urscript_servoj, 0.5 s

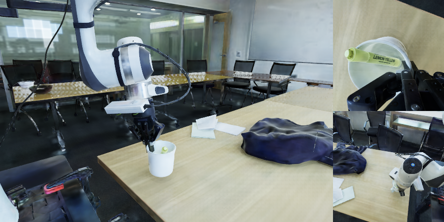R joints 14 23 1 -143 -42 163 31, 433 119 99, 8 -17 -98, -38 91 -19, 7. Camera 99 -389 413, 59 75 -29, 79 -62 1
servoj([0.2457, 0.4049, 0.0106, -2.4965, -0.7312, 2.8520, 0.5464])
rq_move(236)

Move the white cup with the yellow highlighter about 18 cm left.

servoj([0.2517, 0.3907, 0.0284, -2.4962, -0.7122, 2.8351, 0.5440])
rq_move(254)
